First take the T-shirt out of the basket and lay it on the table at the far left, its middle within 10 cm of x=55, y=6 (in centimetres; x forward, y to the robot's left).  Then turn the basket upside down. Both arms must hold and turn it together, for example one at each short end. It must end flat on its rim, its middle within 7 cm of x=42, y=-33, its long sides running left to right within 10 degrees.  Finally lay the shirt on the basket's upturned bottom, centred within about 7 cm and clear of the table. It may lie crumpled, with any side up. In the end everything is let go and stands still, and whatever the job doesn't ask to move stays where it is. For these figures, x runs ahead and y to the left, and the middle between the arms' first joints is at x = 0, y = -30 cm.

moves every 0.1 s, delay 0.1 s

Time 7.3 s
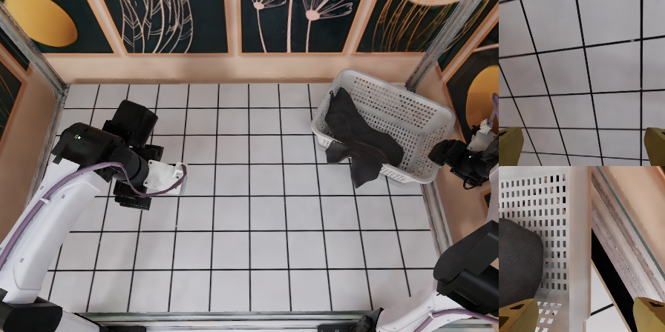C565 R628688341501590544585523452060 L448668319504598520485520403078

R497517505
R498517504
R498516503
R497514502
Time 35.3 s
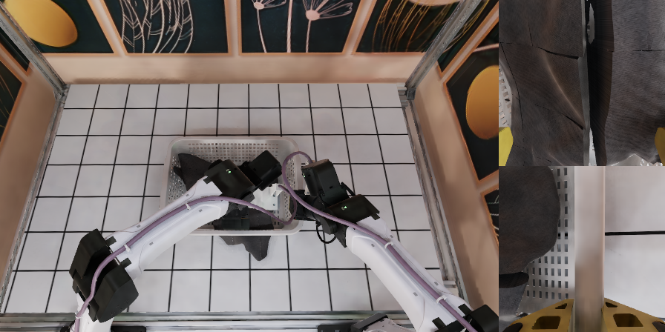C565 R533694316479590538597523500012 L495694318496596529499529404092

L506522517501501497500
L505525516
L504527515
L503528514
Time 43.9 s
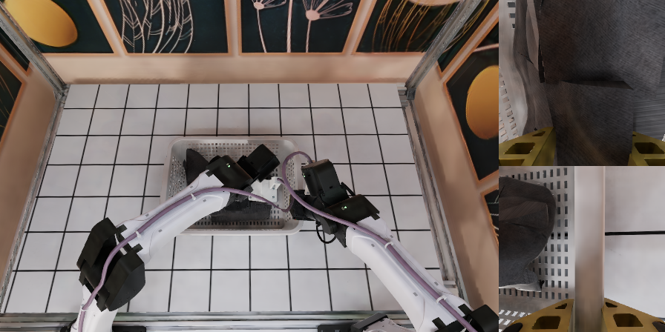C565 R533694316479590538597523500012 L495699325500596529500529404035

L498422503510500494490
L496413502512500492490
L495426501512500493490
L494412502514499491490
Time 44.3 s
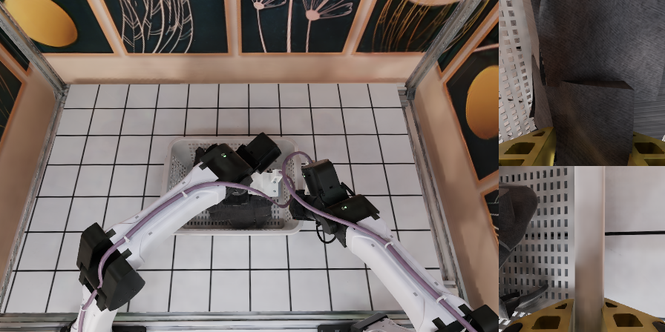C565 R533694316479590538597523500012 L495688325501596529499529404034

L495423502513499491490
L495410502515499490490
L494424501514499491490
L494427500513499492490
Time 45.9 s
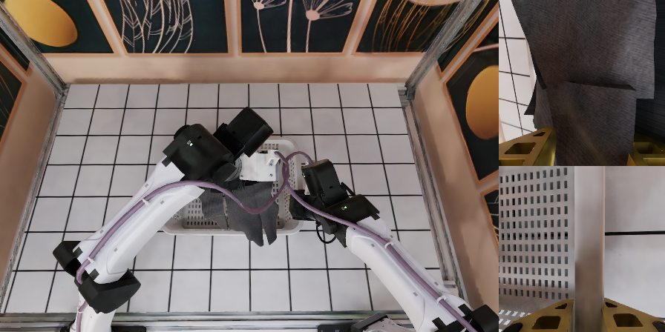C565 R533694316479590538597523500012 L493660324509592539502539408034

L503496503
L502503501
L502505500
L501505500
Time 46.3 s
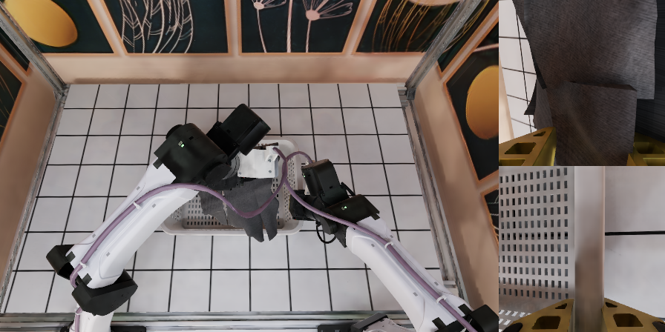C565 R533694316479590538597523500012 L493657325510590543504543410034

L501505500
L500504500
L500502500
L500502500
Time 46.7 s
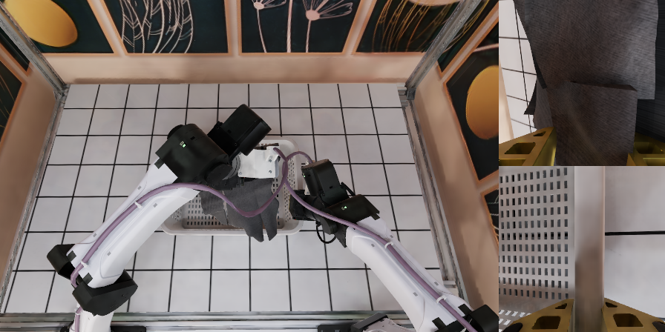C565 R533694316479590538597523500012 L493658326510590543504543410034

hold
hold
hold
hold
hold
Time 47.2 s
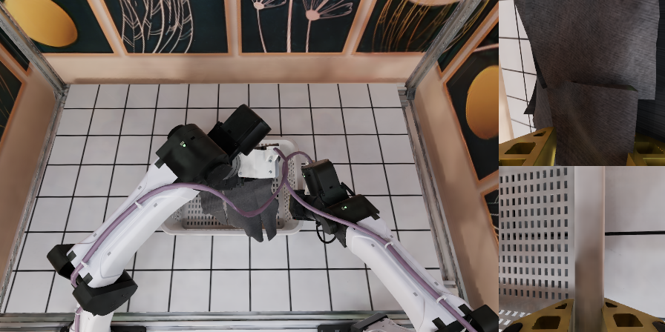C565 R533694316479590538597523500012 L493658326510590543503543410034

hold
hold
hold
hold
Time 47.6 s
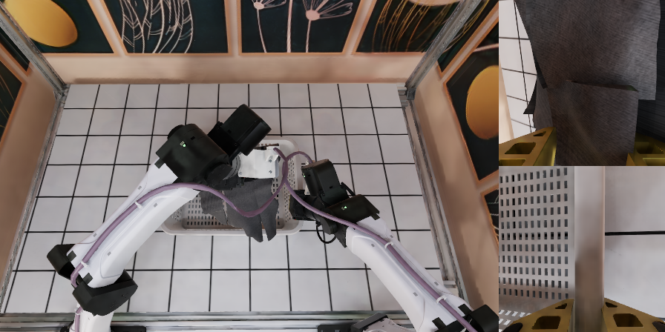C565 R533694316479590538597523500012 L493658326510590543503543410034

hold
hold
hold
hold
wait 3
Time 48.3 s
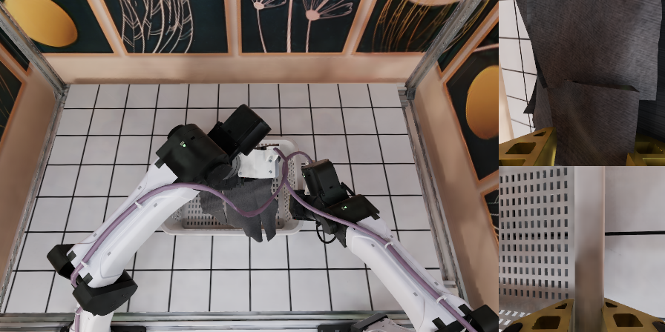C565 R533694316479590538597523500012 L493658326510590543503543410033

hold
hold
hold
hold
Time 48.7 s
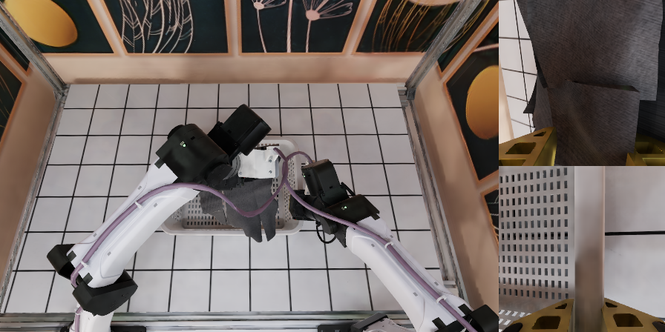C565 R533694316479590538597523500012 L493658326510590543503543410033

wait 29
L495497501
L491494502501500500490
L480485504503500500490
L469476507504500500490
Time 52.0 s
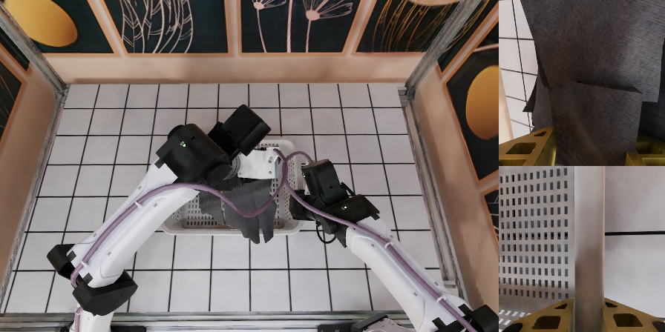C565 R533694316479590538597523500012 L493658325509590542502542409033

L458465510507499499490
L454454509509500497490
L454452506510501497490
L455458507509501498490
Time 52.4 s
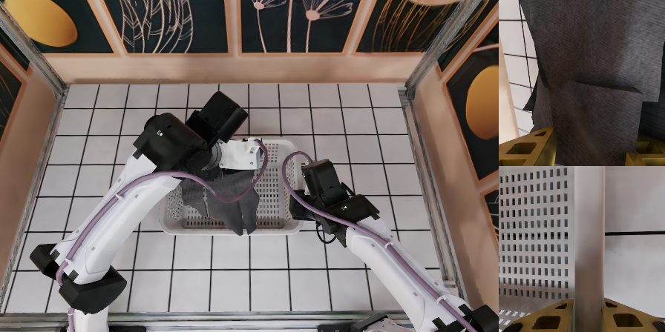C565 R533694316479590538597523500012 L482654330507590544503544410033

L455468508507501499490
L456475511506501500490
L456481513505501500490
L458482515506502500490
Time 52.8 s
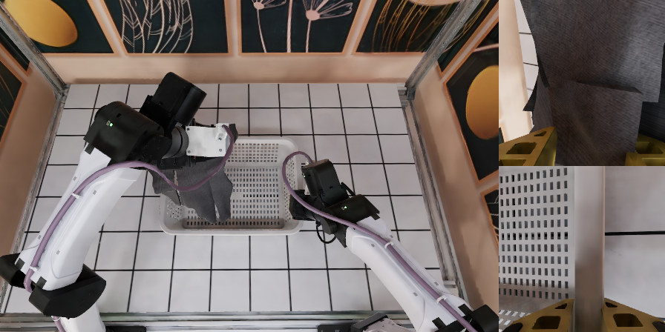C565 R533694316479590538597523500012 L468649334505588547504546412033

L459483516507502499490
L473481512508502498490
L474480515509502497490
L473480517509502497490
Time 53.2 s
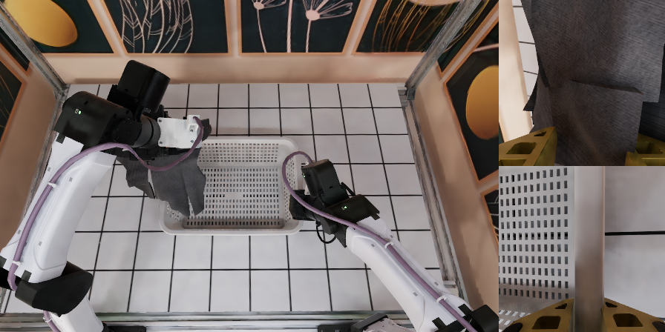C565 R533694316479590538597523500012 L455650338501590545503544411033

L465483521509501497490
L470482517509500498490
L471483517509501499490
L472482518509502499490
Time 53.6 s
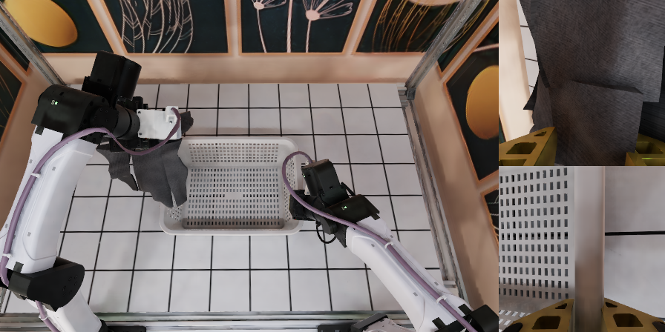C565 R533694316479590538597523500012 L444651343500589545505545411033

L468485522509502499490
L472485520509501499490
L472489522508501499490
L473492525507502499490
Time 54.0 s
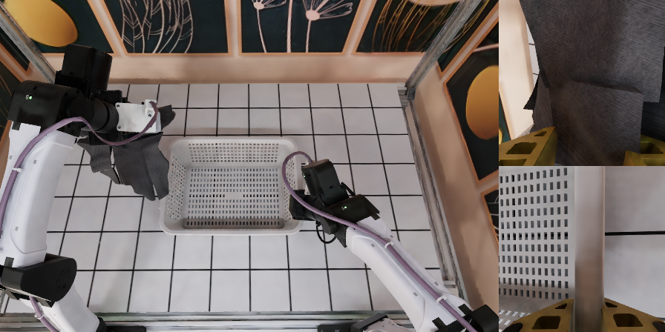C565 R533694316479590538597523500012 L433651347499589546505546411033

L468496529507501499490
L475496526507501500490
L477501526506501500490
L479505527505502499490
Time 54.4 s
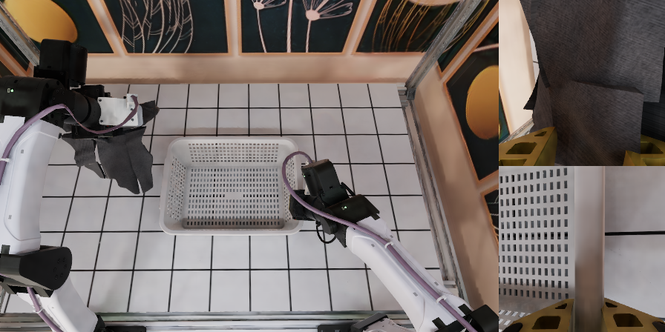C565 R533694316479590538597523500012 L423653351497589545506545411033

L476509530505501499490
L473516532504500499490
L476520531504500500490
L481523530503501499490
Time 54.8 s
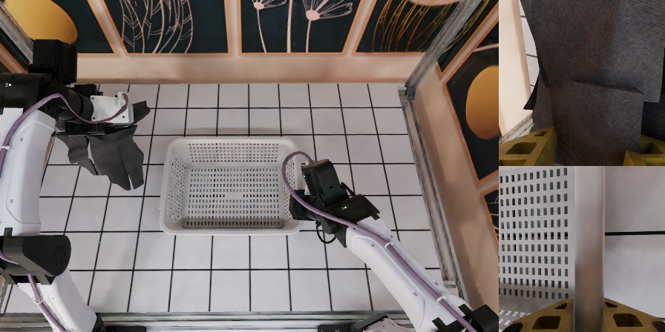C565 R533694316479590538597523500012 L415660356496590542506543410033

L488515524504501499490
L489521523502501499490
L487526523501501499490
L485533525500500498490
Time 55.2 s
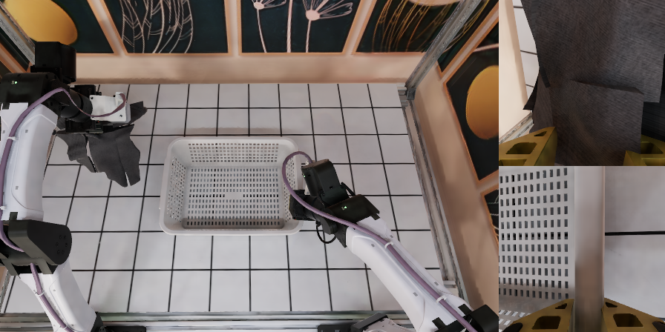C565 R533694316479590538597523500012 L411666361496591541506541409033

L486528521
L487529520500500499490
L489529521500500499490
L489530522500500499490
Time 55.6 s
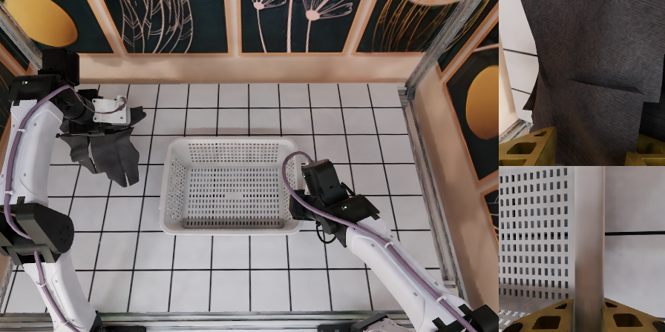C565 R533694316479590538597523500012 L407677364496593536507537407033

L490532522
L490525522503500498490
L492517521504500499490
L494515517503500499490
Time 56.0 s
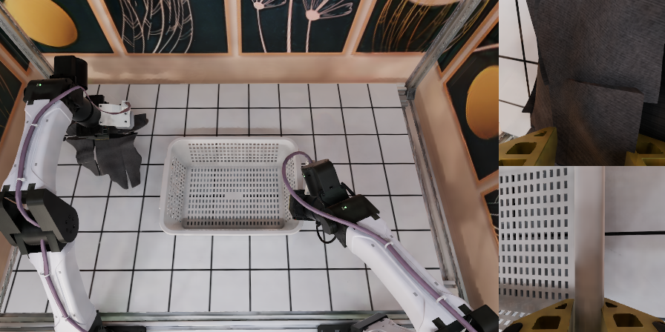C565 R533694316479590538597523500012 L405688368496595532507532405033

L496515515
L496510514503500499490
L496507513504500499490
L496508512503500499490
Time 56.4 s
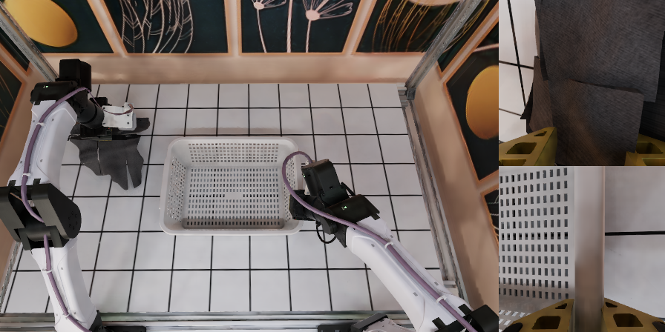C565 R533694316479590538597523500012 L404694370496595531507531405033

L496509512503500499490
L497511511
L497511510
L497510509
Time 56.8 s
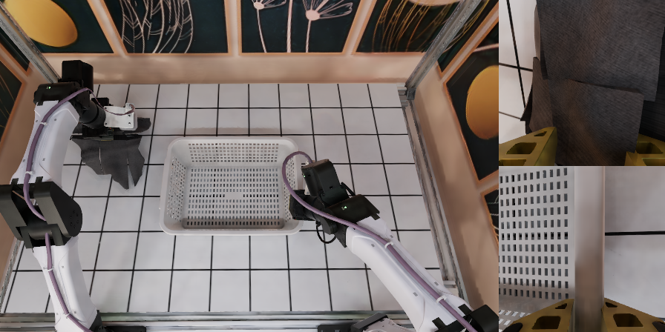C565 R533694316479590538597523500012 L404696371496595531507531405033

L497509508
L497509506
L497508505
L497507505
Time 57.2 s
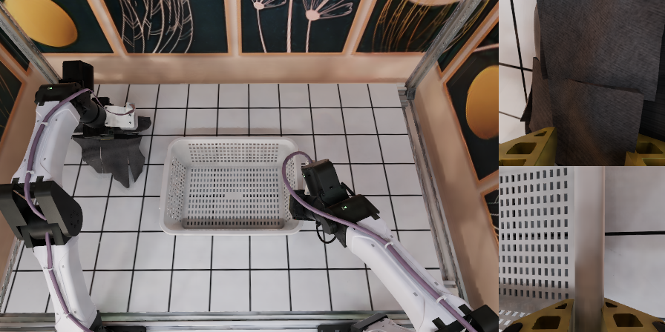C565 R533694316479590538597523500012 L404696373496594533507533406033

L497507504
L497507504
L498506504
L498505502
L500503501
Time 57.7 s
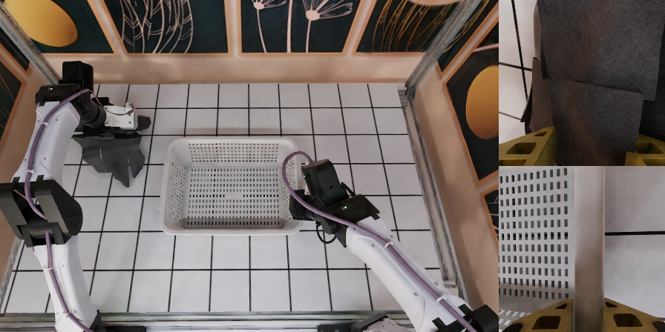C565 R533694316479590538597523500012 L403698374496594533507533406033

hold
hold
hold
R500500500500500500538 L501500499499500499533
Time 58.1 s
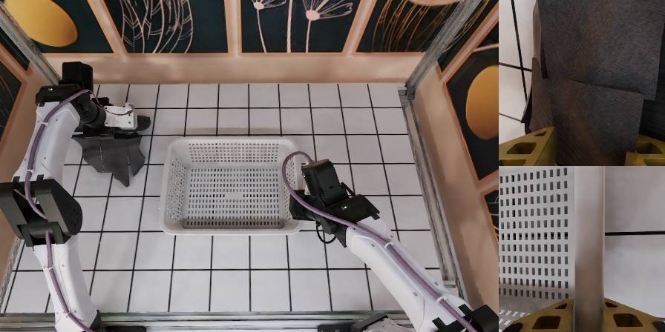C565 R533694316479590538597523500012 L403698374497594533508534406033

R500501500500500500538 L501500499499500499533
R499500500500500501527 L501500499499500499528
R496498502500502504500 L500499499
R495499502500502504500 L499498499
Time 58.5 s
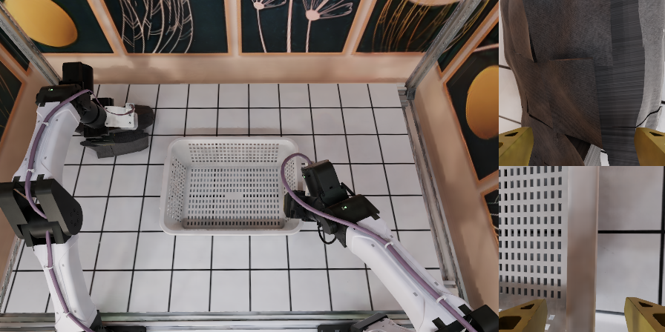C565 R535695316482591538598519502049 L403699374498594533508533406065

R495498502500502504500 L499498499
R495499501500502504500 L499498499
R496498502500502504500 L500499498
R496499502500501503500 L500500498
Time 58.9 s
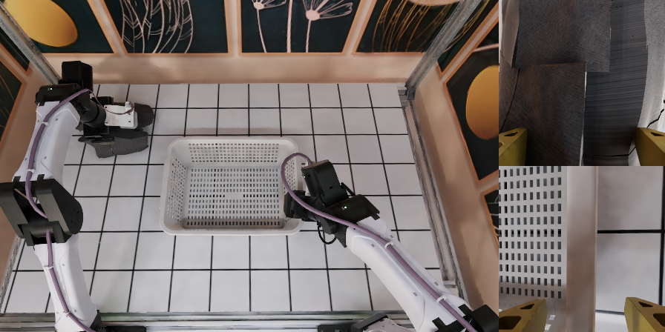C565 R535695316482591538598519501049 L403698375498594534508534406065

R498491498 L500494495
R500483495 L500487493
R505471491503498501500 L501469487501500500500
R510459487505496500500 L501453483
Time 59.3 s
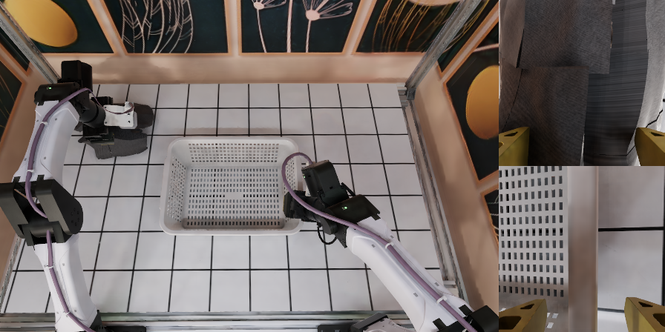C565 R534694315481591537598521500049 L403698374498594533508533406065

R513460492511492497500 L504443477507502498500
R516469497514488495500 L505432474512503495500
R518484502516485492500 L509437471518506491500
R520494505518483489500 L511448476523508488500
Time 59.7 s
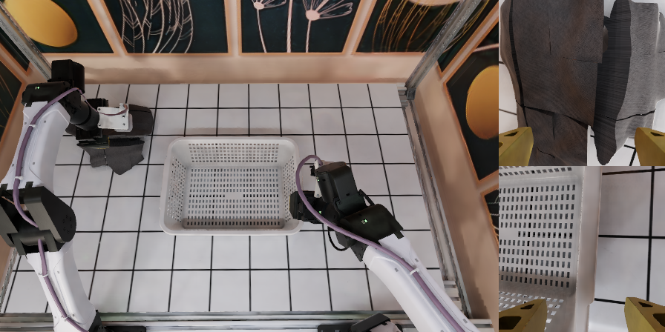C565 R537682313478586547598521508049 L404689366502595532508531405065

R517498507520481489500 L514465481525511486500
R515494512523480490500 L516472489527513485500
R512489516525479491500 L518472494530514485500
R510487517526478491500 L520469495532515486500
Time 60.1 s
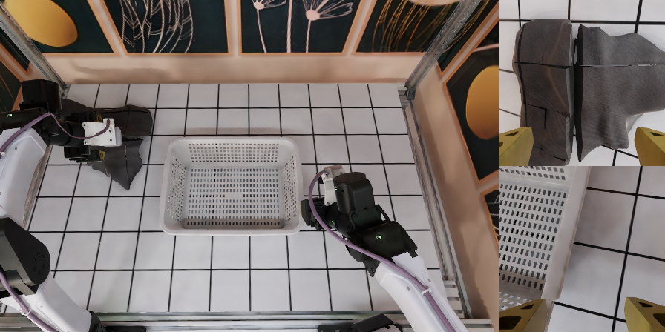C565 R543683314478580556597509524049 L407684354518588543508542410065

R507487517527478491500 L521466495533516486500
R506487516527477491500 L522464495533517487500
R505486516528477491500 L522466495533518487500
R504484516529477491500 L523469493532518488500
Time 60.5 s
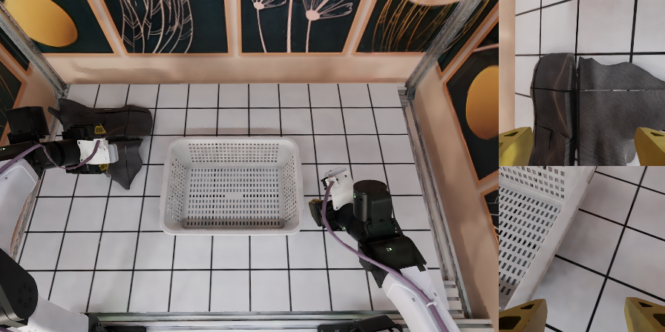C565 R548683317473570566591496541049 L411683349537574556506559419065

R502484516529477491500 L525472492532519488500
R501483515530477491500 L526473491532520489500
R500483515530477491500 L526474491532520490500
R499485514530477490500 L526475490532520491500
